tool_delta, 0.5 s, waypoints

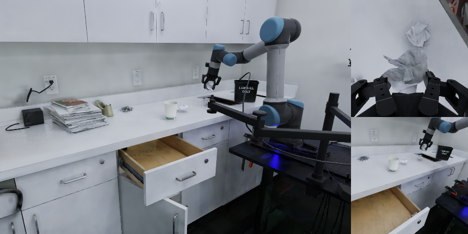R 244 305 1703, -15 97 21, 98 13 13, 50. Camera 457, 0 30 95, 100 -1 0

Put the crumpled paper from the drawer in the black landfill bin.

R650700455495517520460
